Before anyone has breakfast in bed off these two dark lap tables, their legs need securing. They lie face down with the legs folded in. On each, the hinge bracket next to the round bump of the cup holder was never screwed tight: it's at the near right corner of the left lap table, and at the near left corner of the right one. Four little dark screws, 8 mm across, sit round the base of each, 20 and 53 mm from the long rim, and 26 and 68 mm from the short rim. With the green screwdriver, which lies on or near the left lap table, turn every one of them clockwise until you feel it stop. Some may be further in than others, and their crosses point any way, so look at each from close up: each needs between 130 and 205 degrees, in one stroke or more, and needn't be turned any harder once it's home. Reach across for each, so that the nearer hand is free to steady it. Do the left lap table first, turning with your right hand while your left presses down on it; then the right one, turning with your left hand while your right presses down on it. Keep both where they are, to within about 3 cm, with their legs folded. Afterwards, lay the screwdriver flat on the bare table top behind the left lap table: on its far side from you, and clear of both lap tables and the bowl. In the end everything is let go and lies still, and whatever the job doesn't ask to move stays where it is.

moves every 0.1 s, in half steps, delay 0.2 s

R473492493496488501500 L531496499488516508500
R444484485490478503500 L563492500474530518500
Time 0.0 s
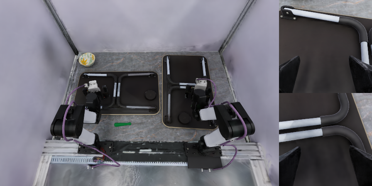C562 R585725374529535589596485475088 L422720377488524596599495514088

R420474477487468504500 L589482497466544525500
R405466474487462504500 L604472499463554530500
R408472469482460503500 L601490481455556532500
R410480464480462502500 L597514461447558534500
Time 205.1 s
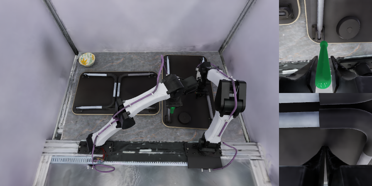C562 R587735368500600508600501491000 L535698333511596524599489497022

R499538496 L502508499
R499538498 L502508499
R499538496 L502508499
R499538496 L502508499
R499538498 L502508499
R499538498 L502508499
R499538498 L502508499
R499538496 L500492500501500498490
R499538498 L498476499503500495490
R499538498 L498478499503500495490
R499538498 L498478499
R499538496 L499478498
R499538496 L499478498
R499538498 L499478498
R499538496 L498478499
R499538498 L498478499
R499538496 L498478499
R499538498 L498480499
R499538496 L498480499
R499538498 L498480499
R499538498 L499480498
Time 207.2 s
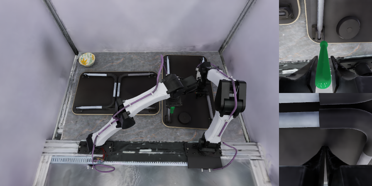C562 R587735368500600508600501491000 L535698334511597523599489497022

R499538498 L499480498
R499538498 L498482501
R499538498 L498482501
R499538496 L498484501
R499538498 L500492500
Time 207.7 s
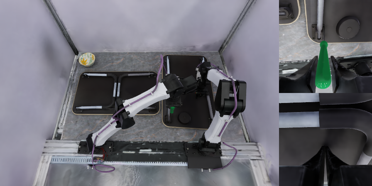C562 R587735368500600508600501491000 L535697334512596524599488497022

R499538498
R499538496
R499538496
R499538498
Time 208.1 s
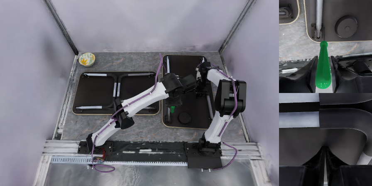C562 R587735368500600508600501491000 L535695334514596524599487497022

R499538496 L498506499
R499538498 L498508499
R499538498 L498508499
R499538498 L498508499
R499538496 L498512499
R499538496 L496518499497500505490
R499538496 L498520501497500505490
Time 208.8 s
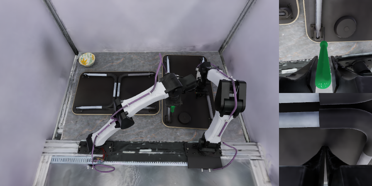C562 R587735368500600508600501491000 L535694334514596525599486497022

R499538498 L505514503499500502490
R499538496 L505516503
R499538496 L505516503
R499538498 L505522503
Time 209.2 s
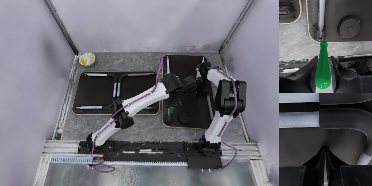C562 R587735368500600508600501491000 L534696333512596524599489497022

R499536498 L505522503
R499536498 L504522501
R499536498 L504522501
R499538496 L505522503
R499538496 L505516503
R499538496 L505514503
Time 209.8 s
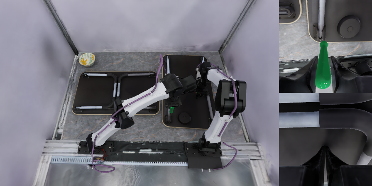C562 R587735368500600508600501491000 L534697333511596524599489497022

R499538496 L505514503
R499538496 L505514503
R499536496 L502512501
R499536498 L501506502
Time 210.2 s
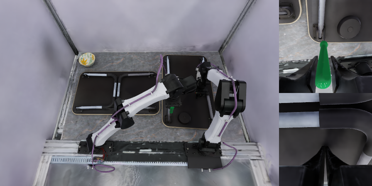C562 R587735368500600508600501491000 L534697333511597524599489497022

R499536496
R499538496
R499538498
R499538496
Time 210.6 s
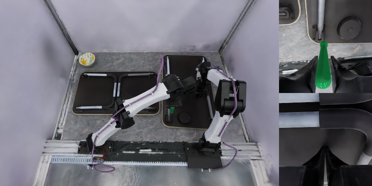C562 R587735368500600508600501491000 L535698334511597524599490497022

R499538498 L500504500
R499538498
R499538498
R499538496
R499538496 L500510500501504502490
R499538496 L502512499501508502490
R499538498 L502512499502518501490
R499538496 L504512499503526503490
R499538496 L504512499506538505490
R499538498 L505512496506548505490
